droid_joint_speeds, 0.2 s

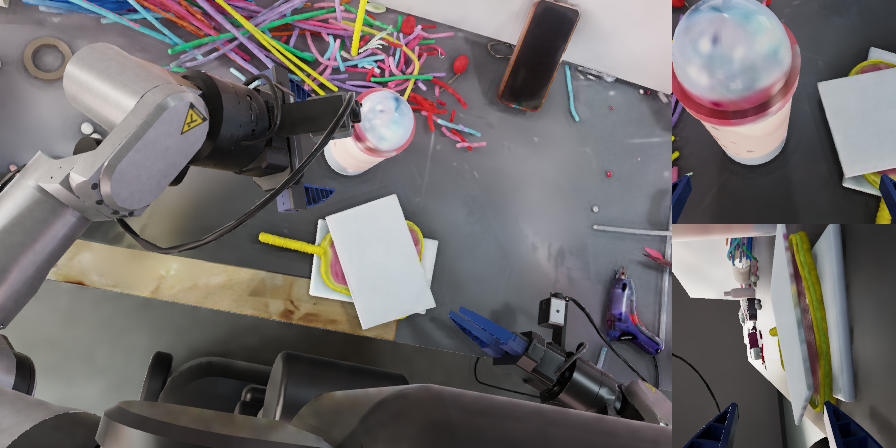R joints 8 -32 19 -54 43 -76 34, 172 -146 59, 39 90 -18, -8 -16 -98, 45. L joints -6 47 -11 -114 -103 -64 -37, 334 133 178, 24 -68 -69, -95 -32 0, 102. Camera 107 236 844, 20 -20 -96, 18 -95 24

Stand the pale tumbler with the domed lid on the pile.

[0.47, -0.66, 0.18, -1.01, -0.32, 0.50, 0.23, 0.55, -0.14, -0.09, 0.00, 0.18, 0.01, 0.04, -0.01, 0.00]
